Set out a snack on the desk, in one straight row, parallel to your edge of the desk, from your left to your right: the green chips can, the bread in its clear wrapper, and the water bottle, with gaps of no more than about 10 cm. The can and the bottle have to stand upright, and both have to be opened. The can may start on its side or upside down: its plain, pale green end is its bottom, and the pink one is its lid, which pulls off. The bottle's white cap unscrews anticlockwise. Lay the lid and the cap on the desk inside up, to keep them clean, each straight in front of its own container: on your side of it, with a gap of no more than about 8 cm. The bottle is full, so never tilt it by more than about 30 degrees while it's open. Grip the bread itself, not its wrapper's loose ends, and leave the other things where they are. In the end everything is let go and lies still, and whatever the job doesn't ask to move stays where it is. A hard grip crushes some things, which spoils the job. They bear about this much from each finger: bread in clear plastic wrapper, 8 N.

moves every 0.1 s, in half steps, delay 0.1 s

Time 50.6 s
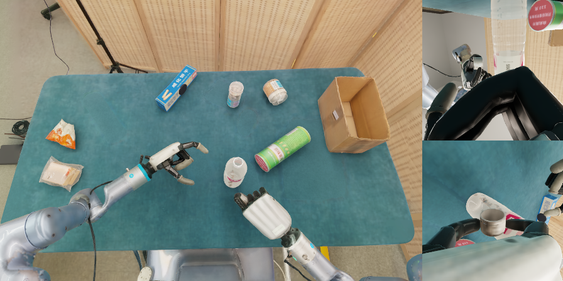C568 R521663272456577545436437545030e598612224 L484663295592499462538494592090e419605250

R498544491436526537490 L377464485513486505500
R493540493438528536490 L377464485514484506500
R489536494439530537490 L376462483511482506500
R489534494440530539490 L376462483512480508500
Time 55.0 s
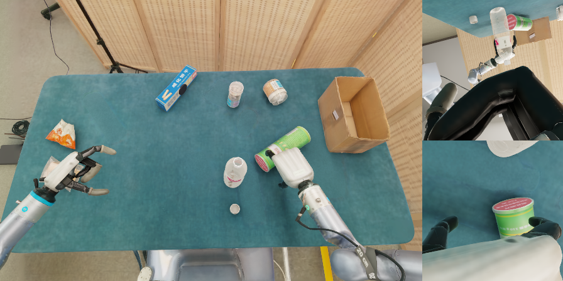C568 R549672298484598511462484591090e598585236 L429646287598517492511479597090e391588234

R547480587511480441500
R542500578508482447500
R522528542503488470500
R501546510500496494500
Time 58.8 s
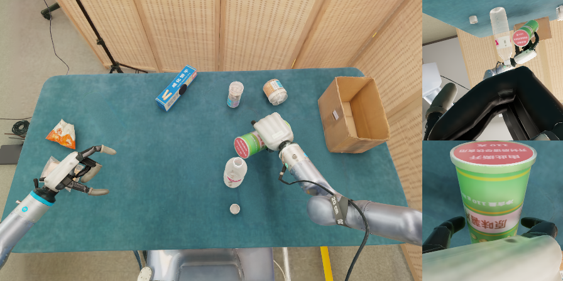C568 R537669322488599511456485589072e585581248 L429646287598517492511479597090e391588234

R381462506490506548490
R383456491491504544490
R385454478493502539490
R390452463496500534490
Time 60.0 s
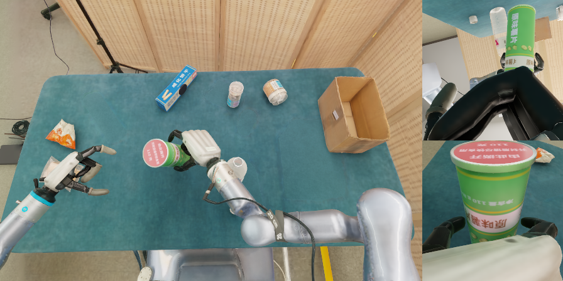C568 R469652301417555488476485596072e568600253 L429646287598517492511479597091e391587234

R407530452470500536490 L503506500492480494500
R431540466476500527490 L504506502483470491500
R451548477484498518490 L504504502477466486500
R479546489493500507490 L504502502477472486500
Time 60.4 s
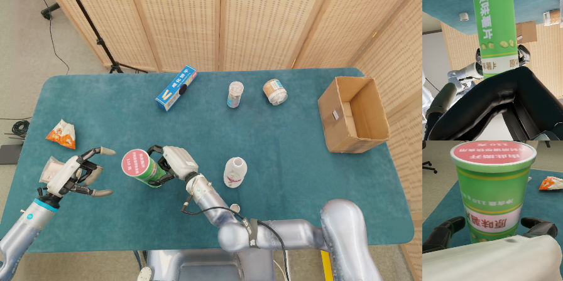C568 R453660293407532480479499598072e559614249 L429647287599512507494488599091e390585234

R492538494 L503500500479480489500
R499520499 L500498503487490495500
R499506499
hold
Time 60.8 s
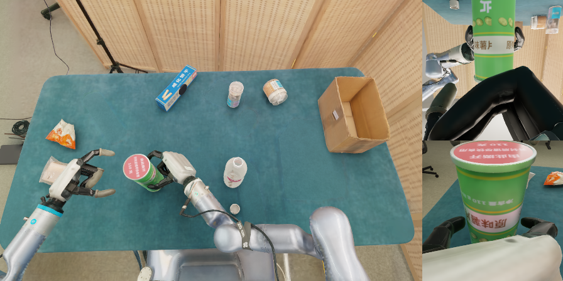C568 R451667292407530480479500598072e556619247 L430647287598507518482500598091e391580234

hold
hold
hold
hold
hold
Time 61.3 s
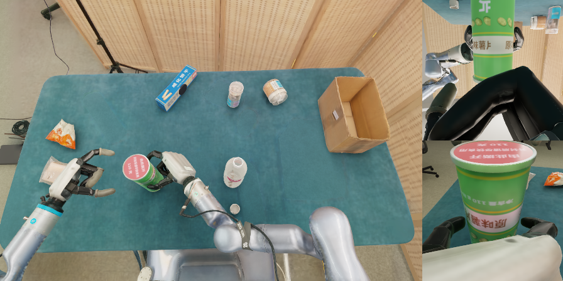C568 R451667292407530480479500598072e556619246 L430647287598507518482500598091e391580234

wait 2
R500508500
R501516501
R503522500 L515506502
R501522499 L528512504
R500514497 L546512506
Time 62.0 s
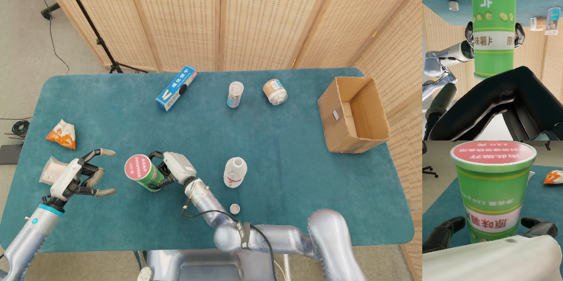C568 R451669292407530480479500598072e556620246 L431648287598508518482500598091e391580235

R500506497e491488508 L552512509
Re490484512 L549506509
L541504509
R503500503 L534500507
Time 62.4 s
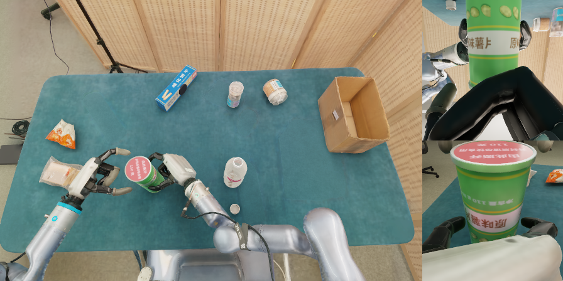C568 R451671291407529479478500598072e555619246 L440650289598508518482500598091e393583237

R503500503 L531500504
L517498504501500499460
L507498502501500499460
L504498502500500500460
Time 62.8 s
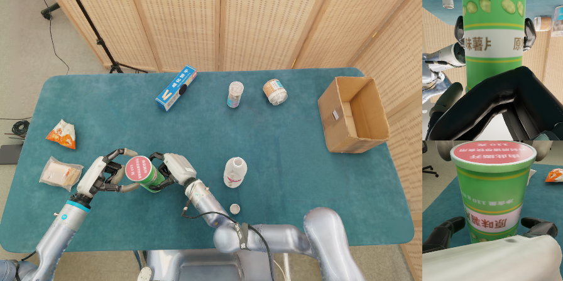C568 R451671292407530480479500598072e555619246 L444650290598508518482500598072e395584239

L504500499500500500460
L504500499500502500460
L504498499500502497460
L504500499
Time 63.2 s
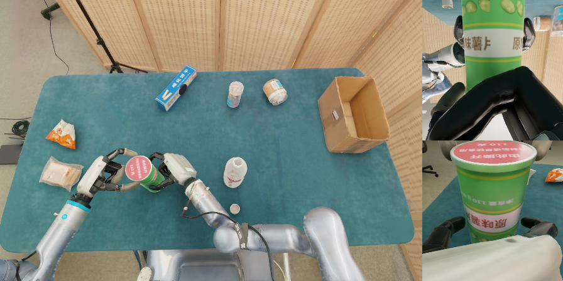C568 R451671292407530480479500598072e554619246 L445650290598508518482500598070e395584239

L504500499
L504498499
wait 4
L501486499
L501474499
L503458500
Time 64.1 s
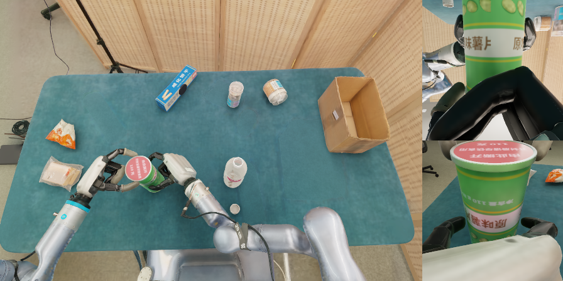C568 R451670291407530479478500598072e554619247 L444650290598508518482501598070e394583239

R504506502 L506446503
R508512503 L507454505
R503504503 L494488505
L488502505
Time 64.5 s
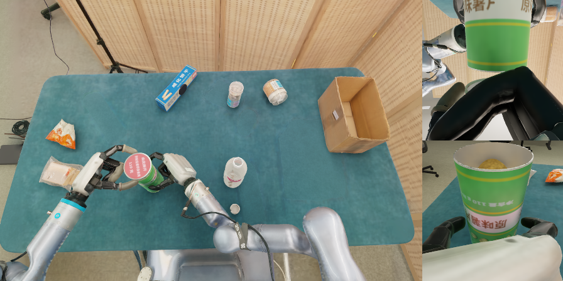C568 R451670292407530479478500598072e554619247 L447642289599506516484500599070e394576238

L488504505
L488504505
L488504505
L490502504
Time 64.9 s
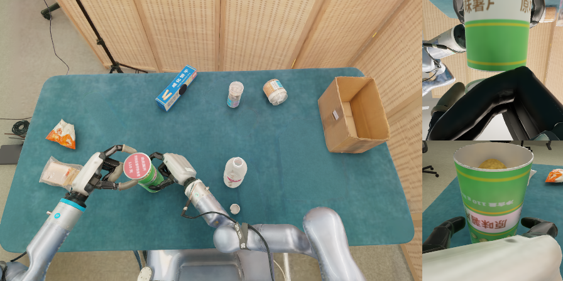C568 R451671292407530479478500598072e554619247 L446642289598506517483501599070e394576238

L493500501
L496500501
hold
hold
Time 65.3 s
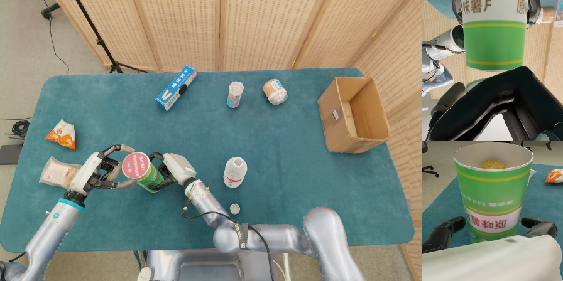C568 R451671292407530479478500598072e554619246 L445642290598507517482500598070e394576238

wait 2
R501500501501500501529 L499498490508512514490
R501500501501500501529 L499496479514522527490
R500500497501500499521 L500490470527534541490
R496498493500498500506 L503488462535544547490
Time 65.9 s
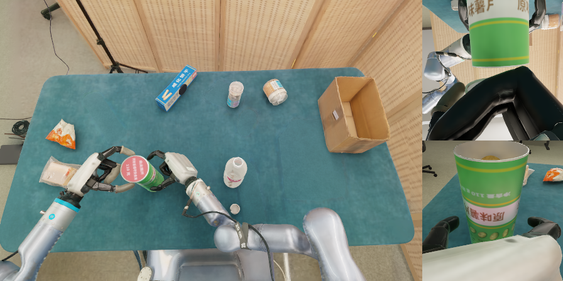C568 R452671292407530480479499598088e555619246 L445642287598520508494491599070e394574238

R513496499 L503488459540546547490
R532494506e524478511 L503492459542544546490
R553484514e540468514 L504502461543540544490
R562476514 L507510463546538544490
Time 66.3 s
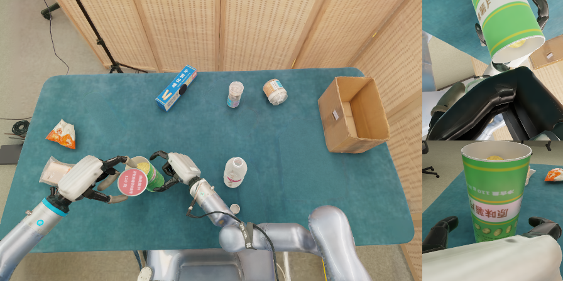C568 R456670292407529479478500598090e558616248 L445641279584554491531467589070e394570237

R548446505499502496500 L513526467551534543490
R529418493498502491500 L515538470552532542490
R513390485495502491500 L520550471551526540490
R512382484496502490500 L522560477554522540490
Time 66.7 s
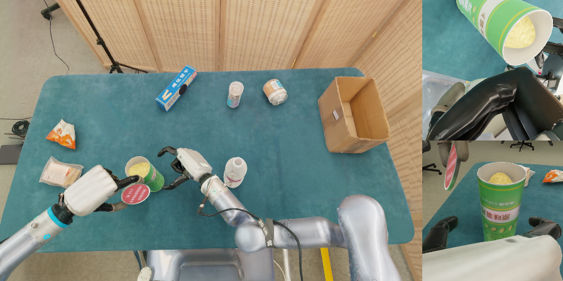C568 R463658291408534479478502598090e567604252 L446648273558581500564454562070e394575237

R542390489496502484500 L524564476555520539490
R574406495497502479500 L521564475556516538490
R609436512500502476500 L514562471556512538490
R618460513501498477500 L510558469558508539490
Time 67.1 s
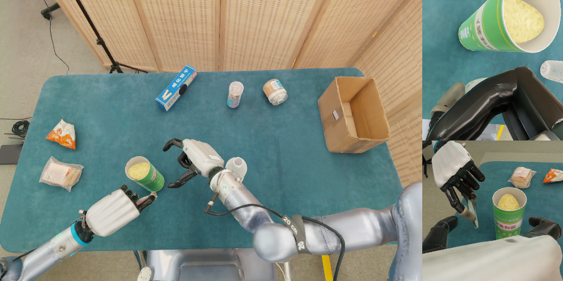C568 R474637289413544478479507597090e573578253 L449660269532589533585457532070e392588235

R629484520501498477500 L507552466558504539490
R628494518501496477500 L504550466556502538490
R630502517501496477500 L501548466558502539490
R629506520502496479500 L500548465558500539490
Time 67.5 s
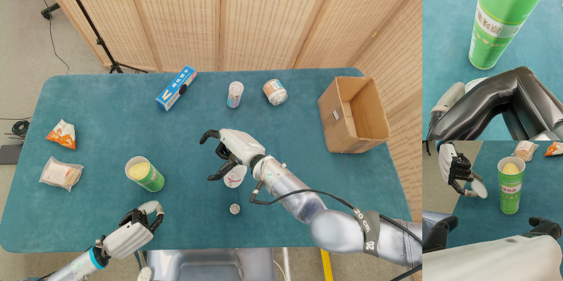C568 R499634292422558476478510597090e588560240 L449671263508571570596476513070e391605227

R628512521501496480500 L500556465554498538490
R628512521501494480500 L500564467551498538490
R627512519499494479500 L501560480530500521490
R628514518499494479500 L503554492508500503490
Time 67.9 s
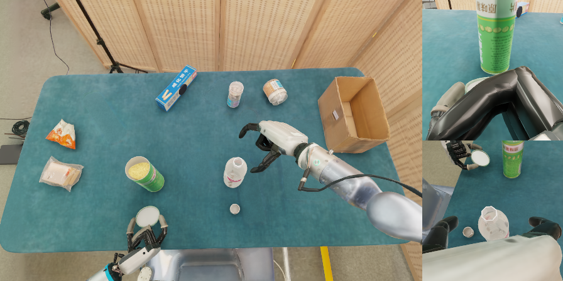C568 R525636297431568475477512596090e597554227 L449683257492540591600500509070e395622214

R625514518501494480500 L501538501
R627514517499494482500 L501530501
R603512511496494484500 L501514501
R580512508498494489500
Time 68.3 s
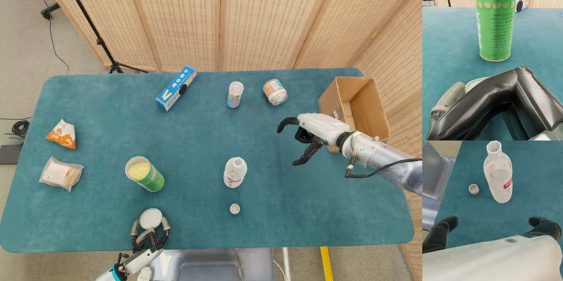C568 R551638302443577473475515596090e603556219 L449690257492538592600500508070e401630209

R537506502499496493500
R510504499
R496500498
hold
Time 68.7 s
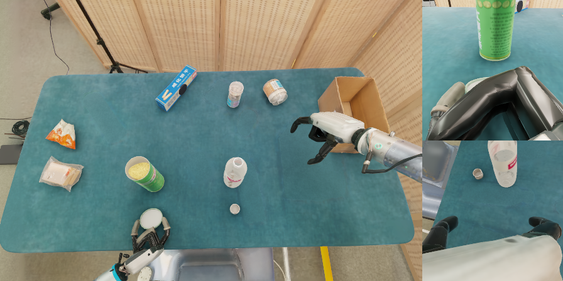C568 R558639303446579471474517595090e604558218 L449691257492538592600500509070e402630208

hold
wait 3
L500500500500500500527
L500500500500500500527
L500500500500500500522
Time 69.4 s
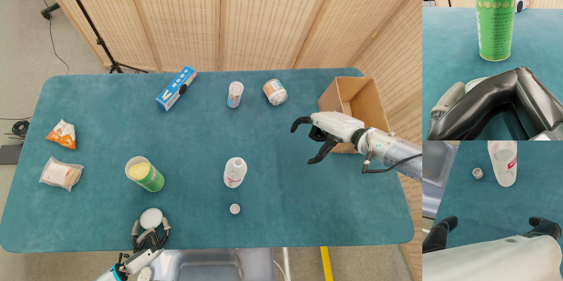C568 R558639303447580471474517595090e604558218 L449690257492537592600500509076e402630208

L500500500500500500506
hold
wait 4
L500484494
L500468492
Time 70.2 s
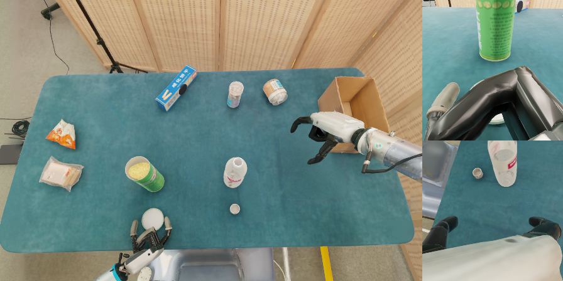C568 R558639303447580471474517595090e604558218 L449690257492537592600500509085e401629209

L492454491494500500500
L485446492492498500500
L451458515479492492508
L424476535468488486508
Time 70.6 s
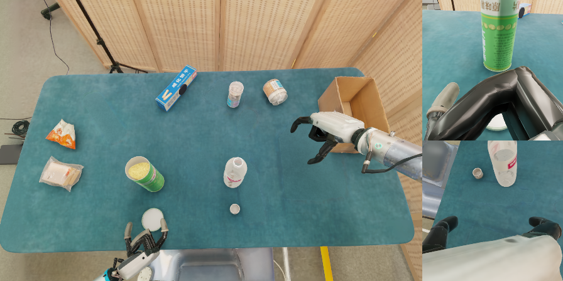C568 R558639303447580471474517595090e604558218 L447680255491543590599498511086e393620213

L399482552465482486506
L394484556461480484500
L389482559461476481500
L387480558461474481500
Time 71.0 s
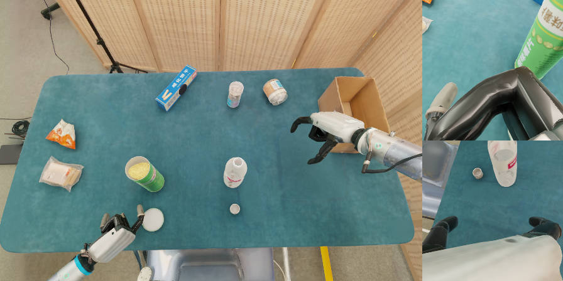C568 R558639303447580471474517595090e604558218 L427677265488568572596489526089e387605218

L386478553461468481500
L385476552461464481500
L385476552460458480500
L383476556458456481500
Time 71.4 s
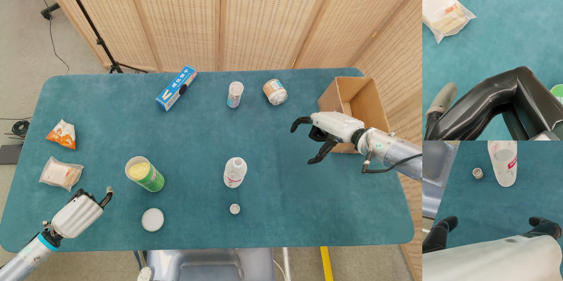C568 R558639303447580471474517595090e604558218 L405673275488589544584485553089e384590222

L387478558460452480500
L390480561461450481500
L396486561464450482500
L398488561467452482500
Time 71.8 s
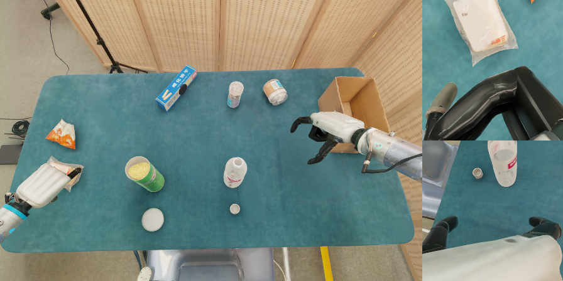C568 R558639303447580471474517595090e604558218 L384670286497599512557492582089e386576227

L413508550471456483500
L425524545477462486500
L461542522486480494500
L484546506
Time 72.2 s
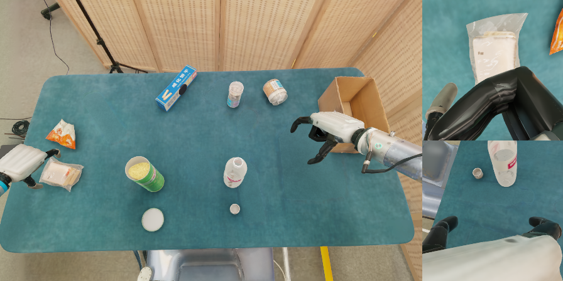C568 R558639303447580471474517595090e604558218 L368672296510599494530503595089e389576232

L500530497
L497508500
L497498503
L497498503
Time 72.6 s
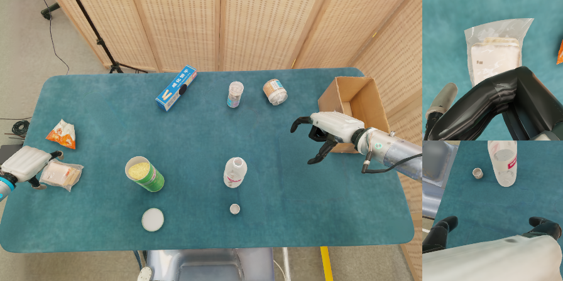C568 R558639303447580471474517595090e604558218 L367678296509599492529505595089e389581232

L497498503
hold
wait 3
L500524500
L503548500500498500500
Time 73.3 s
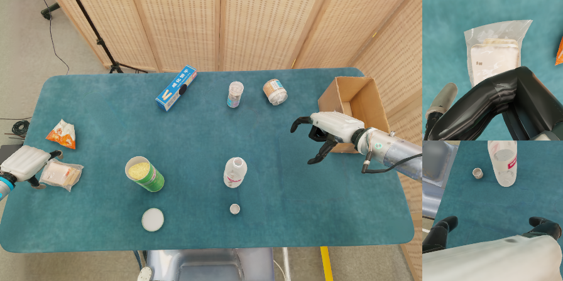C568 R558639303447580471474517595090e604558218 L367678296509599493529504596090e389582232

L504554496
L502544496
L499522499500500500465
L500508497500500500465
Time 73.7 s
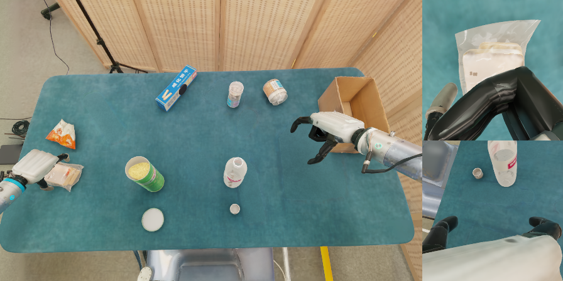C568 R558639303447580471474517595090e604558218 L367687296509599492528505596083e389589232

L499498501500500500483
hold
hold
hold
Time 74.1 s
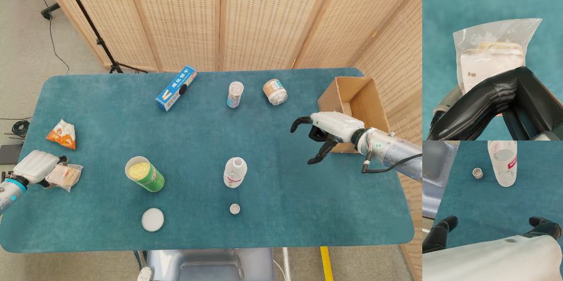C568 R558639303447580471474517595090e604558218 L367687296510599492528505596059e389590232

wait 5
L500480500
L500462500
L525452510500496494500
L550454516498490489500
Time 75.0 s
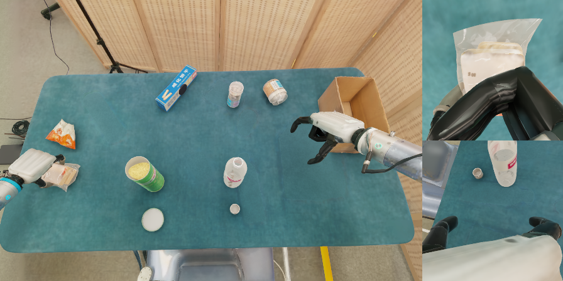C568 R558639303447580471474517595090e604558218 L368682296510599492528505596059e390585232

L580460527498486483500
L592466532498482480500
L603476533497480476500
L602478534495480477500
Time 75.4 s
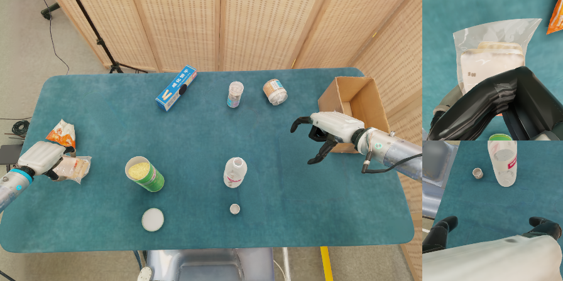C568 R558639303447580471474517595090e604558218 L383675300522597491518505598059e393572236

L605480534494480476500
L610480534495478474500
L616482535497478473500
L619482535496478472500
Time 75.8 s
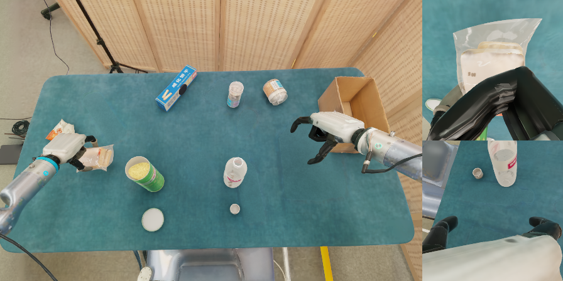C568 R558639303447580471474517595090e604558218 L404672307539592493504506600059e400565241

L622484535496476472500
L627484535496476472500
L630486532497476473500
L629486531497478476500
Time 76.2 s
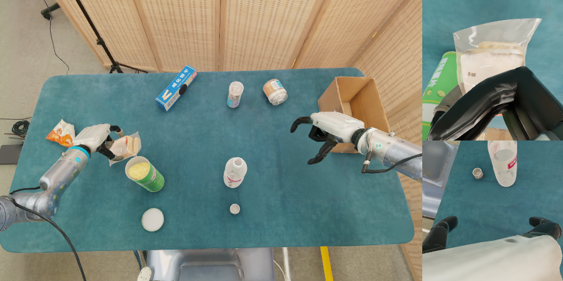C568 R558639303447580471474517595090e604558218 L428668314556583499489509599059e410563247

L631490524497480479500
L632490520498482480500
L633494508498484486500
L633496500499488493500
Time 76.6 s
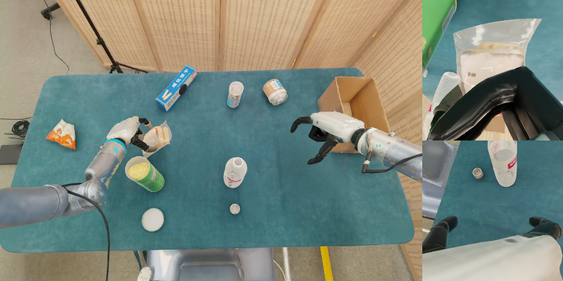C568 R558639303447580471474517595090e604558218 L453666319567574507476513596059e428562254

L627504473500498511500
L619510453502508526500
L581522423500522544500
L545530404499530558500
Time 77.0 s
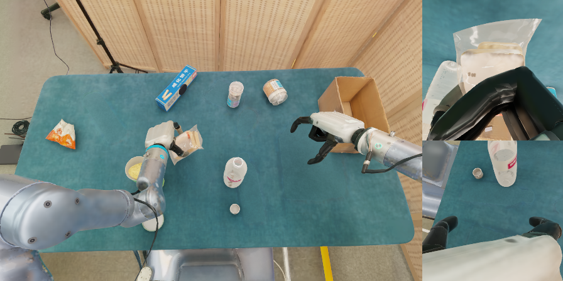C568 R558639303447580471474517595090e604558218 L477667313557582506477509597059e453562254

L522538403500530562500
L521542407500530559500
L514550430498522542500
L512556454497514527500
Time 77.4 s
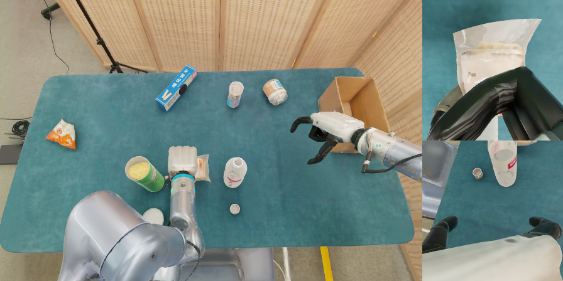C568 R558639303447580471474517595090e604558218 L482675295519598497496504600059e476567246

L502552479498506513500
L502548490
L496538498
L496532498
